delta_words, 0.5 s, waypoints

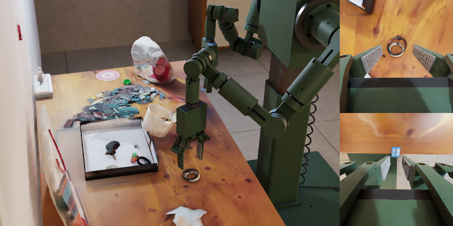R 162 1095 2045, 0 100 0, -23 0 97, 30. L 67 1051 1443, -1 100 0, 77 0 64, 72. Camera 1106, 0 51 86, 100 0 0

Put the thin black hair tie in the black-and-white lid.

R left 3 near 3 tipnear 1 close 16 L right 1 down 24 near 2 cw 6 tipright 1 open 2
